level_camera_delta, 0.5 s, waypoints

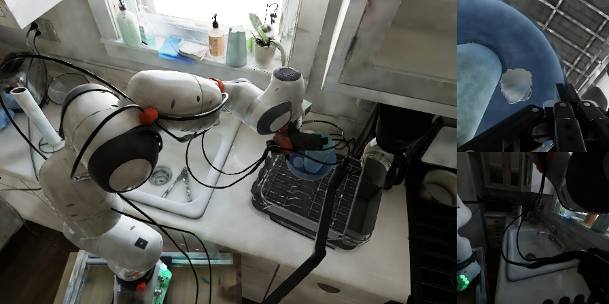R 194 800 594, 15 99 0, -99 15 -6, 3. Camera 1014, 0 79 61, 100 0 0

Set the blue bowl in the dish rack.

R544538454500500499497
